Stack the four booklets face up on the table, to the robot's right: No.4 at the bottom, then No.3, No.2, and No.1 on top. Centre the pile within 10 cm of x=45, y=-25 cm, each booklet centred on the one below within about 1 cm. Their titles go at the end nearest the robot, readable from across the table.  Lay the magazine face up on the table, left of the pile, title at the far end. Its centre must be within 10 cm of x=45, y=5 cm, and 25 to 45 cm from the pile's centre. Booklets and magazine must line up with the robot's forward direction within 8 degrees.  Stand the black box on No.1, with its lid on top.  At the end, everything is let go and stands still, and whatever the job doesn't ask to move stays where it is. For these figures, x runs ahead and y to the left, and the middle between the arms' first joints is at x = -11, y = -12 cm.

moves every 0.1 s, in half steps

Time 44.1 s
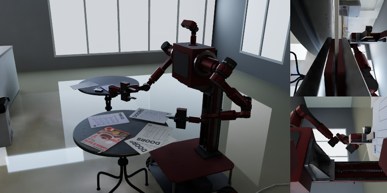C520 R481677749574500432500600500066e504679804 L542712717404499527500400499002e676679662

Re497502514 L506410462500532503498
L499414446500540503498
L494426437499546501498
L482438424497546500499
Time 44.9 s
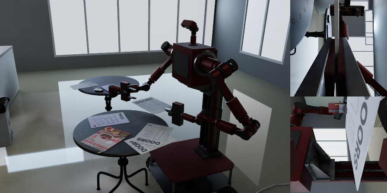C520 R481676749574500433500600499066e504679806 L538686693431500572500400500002e653683594

L497496494
hold
hold
hold
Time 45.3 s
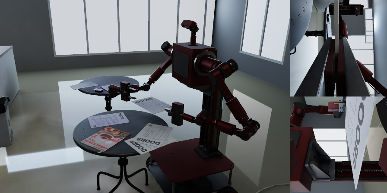C520 R481676749574500433500600499066e504680806 L538685693432500573501400500002e652682591

R512524489500498500486
R522546477500498500486
R538544462501500499479
R552534453500500500482
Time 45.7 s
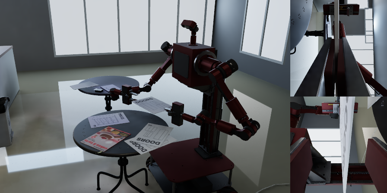C520 R486683743574500433500600499041e508682805 L538685693432500573501400500002e652682591

R548516458500500500475
R541504465500500500480
R521500481500500500475
R506500495499500499479
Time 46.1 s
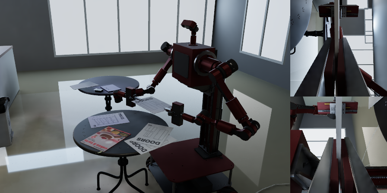C520 R493685737574500433500600499002e514684801 L538685692432499573501400500002e652682591

hold
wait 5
L499500499500500500523
L500500500499500499523
L500500500500500500509
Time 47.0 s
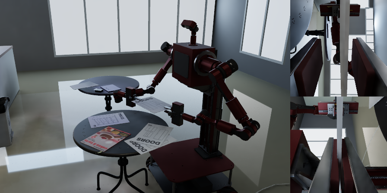C520 R493685737574500433500600499002e515684801 L538685693432500573500400500024e652682591

hold
hold
hold
L516500482500500500510
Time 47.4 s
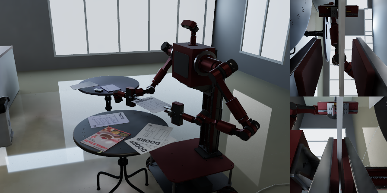C520 R493685737574500433500600499002e515684801 L537685693432499573501400500024e651682591

L531500466500500500510
L549502450499500499508
L559502440499500499505
R482496492504514502500 L550504448
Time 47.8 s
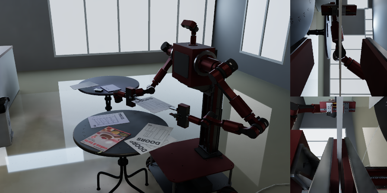C520 R492685737573500432500600500002e515685801 L548685682432500573500400500039e657671578

R462492486510530505500 L538504462
R440480479514548506500 L518502481
R425470474517558506500 L506500495
R419462474518560505500
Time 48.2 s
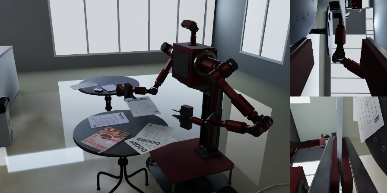C520 R481681733549510413498599510002e521687802 L552686678432501573500400501039e658666572

R419458474520560504500
R420454475521560502500
R423454478521560499500
R427458480521560497500
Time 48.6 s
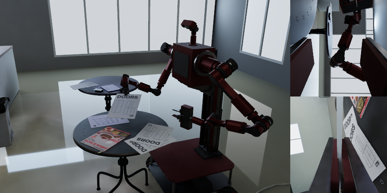C520 R461671728501527404508596527002e529688795 L552686678432501573500400501039e658666572

R431460481520560495500
R437470485519560494500
R444478486519560491500 Le508504509
R454492491519560488500 Le508504509
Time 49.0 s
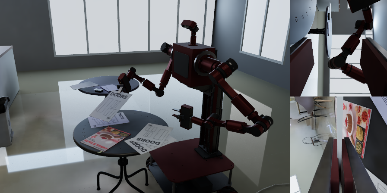C520 R448666725462543418530590533002e535686785 L551685678432500573500400500039e659666573

R462500494516560488500e541486444
R470516497513560488500e555484441
R477528499512558486500
R492530500508544488500
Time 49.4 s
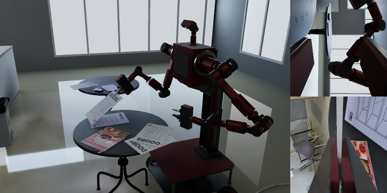C520 R442669725438554442549583525002e545683774 L551685678432500573500400500039e659666573

R499524499506530492500
R500514500503516497500
R500504500
hold
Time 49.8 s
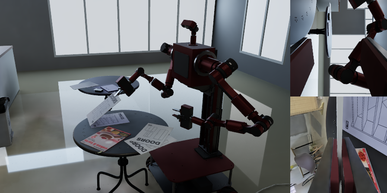C520 R442672725433557452555581520002e551681769 L551685678432500573500400500039e659666573

hold
hold
R521512508 L500508489500486500500
R543526515499498499500 L502516476500472500500
R542540513499498499514 L509526465501454499510
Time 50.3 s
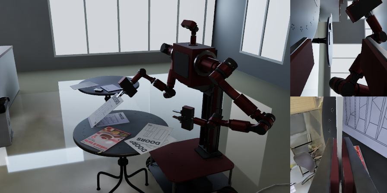C520 R447676726434557452555581519006e557682772 L551688675422500562500400501043e672667586

R529548511500500500514 L509534454501442499510
R522552509501500499518 L513538450501438499509
R521554508501500499513 L512536448501438499506
R517554506500500500517 L512536448501438499508
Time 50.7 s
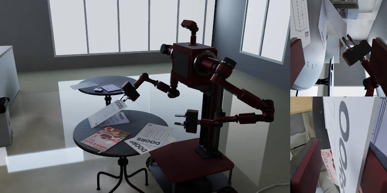C520 R452686728433557452555581519033e566685778 L553695664403500523500400500057e694665625

R514556503500500500513 L512536448501438499506
R510558505500500500516 L512534448501438499505
R508560503500500500513 L512534448500438500500
R507566502 L512534448501438501500
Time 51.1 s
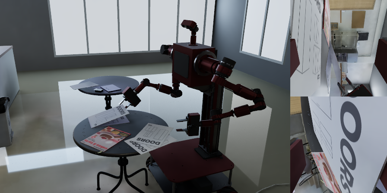C520 R453696729433557452555581519054e572687783 L555701654401499483500400501064e696662658

R508570503 L512534451501440501500
R524540511 L509526462500454500500
R539508516 L505516473501468499500
R552488518e555488504 L501506486500484500500
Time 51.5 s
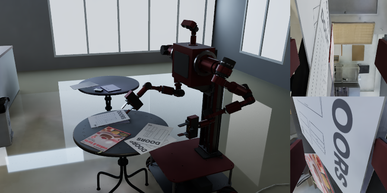C520 R459705731433557452555581520054e579688789 L558707645414500450500400500064e686661681

R560482521e564484504 L500502497
R545480499505488506500
R528484480512478513500
R528476463519468523505
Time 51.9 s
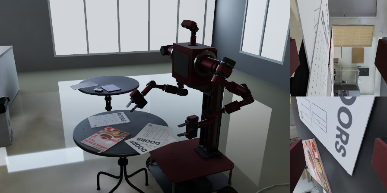C520 R468702731435557449550582528054e586687792 L558707645414500449501400500064e685661683

R537468452523458531505
R543468447524456532500
R546470447524458532500
R551470443524458535506
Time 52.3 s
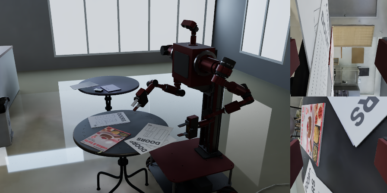C520 R478694718441551437512582555061e580692804 L558707645414500449501400500064e685661683

R555470441524456535506
R559474440523456534505
R559476440523458534500e460510512
R562482440524458535500e460508507
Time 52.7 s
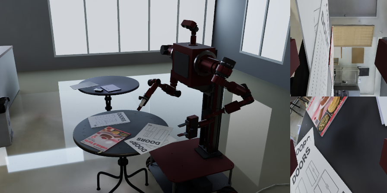C520 R489690707449549429477572566068e572695809 L558707645414500449501400500064e685661683

R563484439523458536500
R563492442523458536507
R563498445523456534507
R560508447523456534500
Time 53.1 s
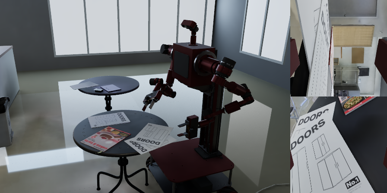C520 R505687693462549422435546560074e559697809 L558707645414500449501400500064e685661683

R556516451521458535500
R551530455523458534500
R547540460523456534500
R537552469521456532500
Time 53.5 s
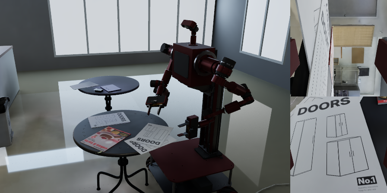C520 R516694684475554420410518540074e545696809 L558707645414500449501400500064e685661683

R528562477523458531500e438492500
R515550486517472522500e460494501
R509534492509484513500
R503524497503492506500
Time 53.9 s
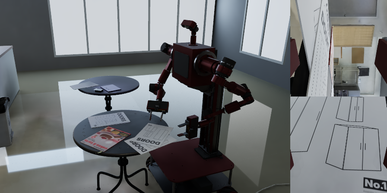C520 R519704681482559421403501523074e536695809 L558707645414500449501400500064e685661683

R500518500
R500508500
hold
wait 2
R500520497 L492518494500500500491
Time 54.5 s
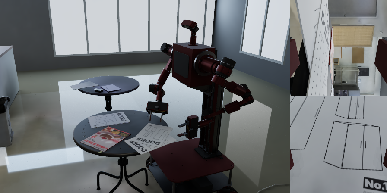C520 R519706680482559421403501523074e536695810 L557708645414500449500400500062e684662682

R497540494 L484536488500500500491
R497544497 L471540480500500500485
R500540500 L463540477500500500487
R500530500 L454526474501500501484
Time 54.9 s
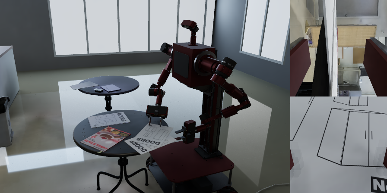C520 R518713680482559421403500523074e536696812 L551716641414500449500400500041e678668680

R500524500 L448514469501500501487
R500512500 L457504474500500500481
L468500480500500500484
L485500489500500500476
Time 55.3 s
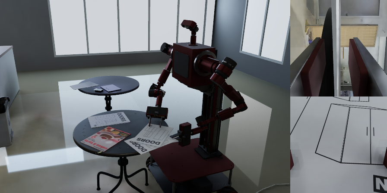C520 R518715679482558421403500522074e537696813 L544717637414500449500400500010e673673679

L494500497500500500480
hold
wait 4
R510500502 L517500477
R521500502 L533500450
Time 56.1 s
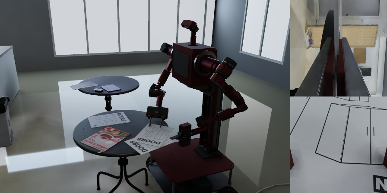C520 R519715679482558421403500523074e537696813 L544717635414500449500400500001e673673678

R525502501 L553500424
R524502502 L565500411
R525502504 L568500405
R527500503 L566500407
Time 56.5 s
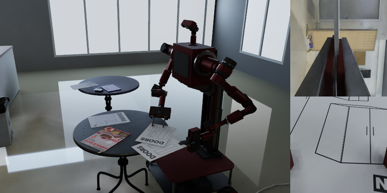C520 R524715680482558421402500522074e541697813 L556717617414500449500400500002e683671666

R525500501 L566500407
R524500502 L568500405
R524502502 L566500407e538478438
R524500502 L565500408e534476439
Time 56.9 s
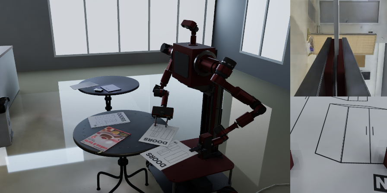C520 R529715680482558421402500522074e545697813 L570718597414500449500400499002e692667651

R515500502 L551500429
R506500500 L536500448
R500474500 L518488472
R500448500 L506476492
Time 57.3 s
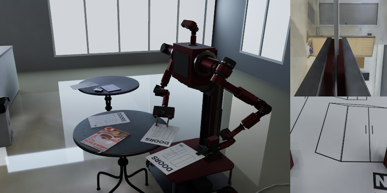C520 R531714682482560422403500522074e546697813 L578715585414500449501400499002e697662641

R494446503500500492500 L494460511499512501498
R488452505502500482500e487496477 L486452526497524503498
R470448517505500461500e462490470 L469448555497540503498
R455438528505498444500 L456446579497552503498
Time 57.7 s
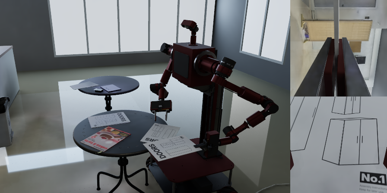C520 R529705683493564423404516522074e543696808 L575706591407497463503400500002e702657632

R442434540505496438500 L448454597497556503498
R436436548505494438500 L443466607497556503498
R433438554501492436494 L440474609497554503498
R430440559497488438494 L440476609497552503498
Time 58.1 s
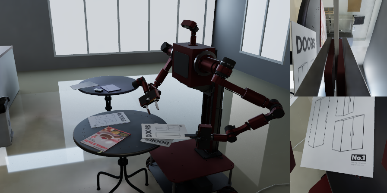C520 R515690695532560426424562518071e524691805 L562698616400495508505400499002e697654604

R431448564494486437500 L442476608499550501498
R431452564493486439500 L442476608500550500498
R435458562493486439500 L443472609497550500498
R438462562491486437500 L444468608496550498498
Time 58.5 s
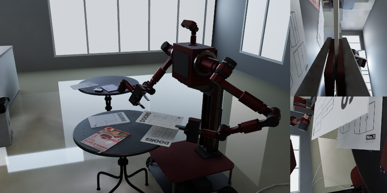C520 R501681709562534430459591508070e512685805 L550693639410496544503400497002e680657582

R441464563490486439500 L446462604496550498498
R444466560490486439500 L449456598496550498498
R456474543492490453500 L460460572494538500498
R468480530494494467500 L471466548494526500498
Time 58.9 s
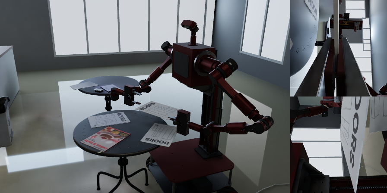C520 R491676720576503435496600500070e504680803 L541685657428499569500400498002e657659565

R484488515498496483500 L488484525496512498498
R496496504 L496494504
hold
hold
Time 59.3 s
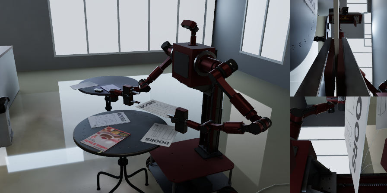C520 R489675721576499435501600500070e503679803 L539683659430500571500400499002e653659563

hold
R512522489500502500483
R524544478500502500483
R541542465500502500477
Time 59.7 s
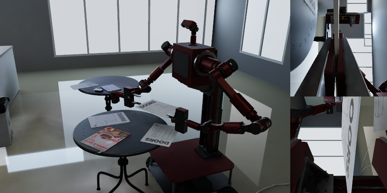C520 R491678719576499435500600499055e504680802 L540683659430500571500400499002e653659563

R554532456500502500481
R550516460500500500476
R540504466500500500480
R521500481500500500474
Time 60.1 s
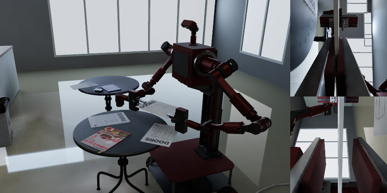C520 R501683711575499434500600499021e512684799 L540683659430500571500400500002e653658563

R506500495500500500479
hold
hold
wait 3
L500500500501500501524
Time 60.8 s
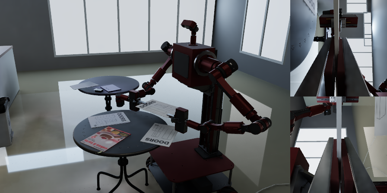C520 R502683710575499434500600500002e513684799 L540683659430500571500400500002e653658563

L500500500501500501524
L500500500500500500509
hold
hold
hold
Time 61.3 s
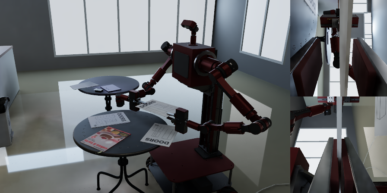C520 R502683710575499434500600499002e513684799 L540683659430500571500400500025e653658563

L521500481500500500512
L541500459500500500512
L555502444499500499506
L562502438
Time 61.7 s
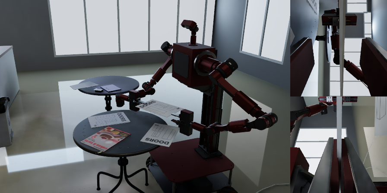C520 R502683710575499434500600499002e513684799 L548683651430500572500400500039e658649558

R485490492504514504499 L550506457
R471482486508528509499 L534510475500498500500
R451468485514546512499 L533536500500482500513
R438460486518556514500 L539564521500468500513
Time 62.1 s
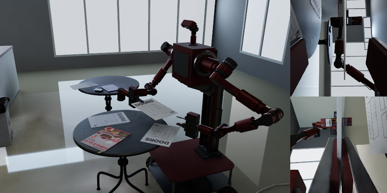C520 R496678707561508421496600507002e517687803 L555686646426499568502400501049e664643558

R431456493519560512500 L548588532503458497516
R429456497521560511500 L554598535503452497513
R428456504521560508500 L544576530501462499500
R426458511520560506500 L529552522503474500500
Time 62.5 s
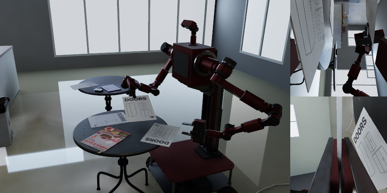C520 R479668706515527405497596527002e524691810 L565706653409500541500400500065e688658592

R424462515520560504500 L512524510503486500500
R424464518518560502500 L503506503
R425470522518560499500
R430476524517560498500
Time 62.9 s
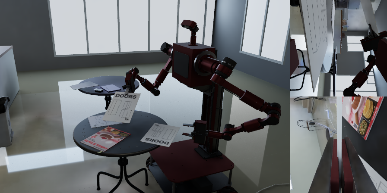C520 R465663710477540411512592538002e525691809 L566708654407500538500400499065e691659597

R435486527516562496500e513492437
R439496529513562493500e519490426
R448508526512560492500
R452518525510560491500
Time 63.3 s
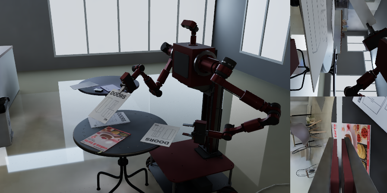C520 R450663718440552439537586536002e529689793 L566708654407500538500400499065e691659597

R461534525509560489500
R469544523507560490500
R481542515506546492500
R491536508503532494500
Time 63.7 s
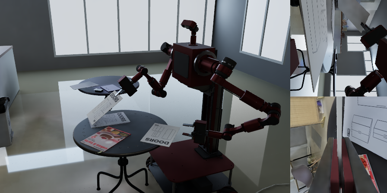C520 R444671722425558468554581522002e537686781 L566708654407500538500400499065e691659597

R496518504500516497500e526496478
R500506500e513498491
hold
hold
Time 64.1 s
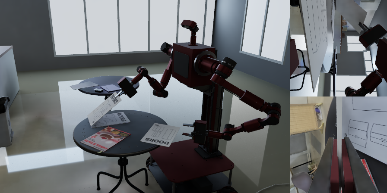C520 R444673722425559471556581520002e540686780 L566708654407500538500400499065e690660598

hold
R518510508 L486524505500500500486
R533522516500498500500 L471548510500500500486
R536546516500498500514 L448544518499500501479
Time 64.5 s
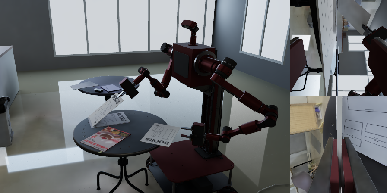C520 R447675723425559471556581520002e543687781 L564713655407500538500400500053e688663598

R535562514500500500512 L432532524499500501482
R531572513501500499513 L438514521500500500476
R525574510501498499510 L450504519500500500481
R521578508500500500514 L473500512501500501476
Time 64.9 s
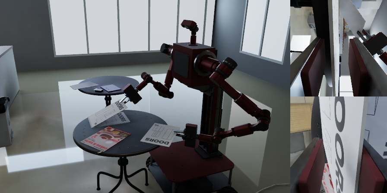C520 R453688726425559470555581520023e553692791 L552717659408500538500400501019e680673604

R517580506500500500511e552510533 L491498502501500501480
R514584506e548508532
R513588505
R526552511 L500482500500506500500
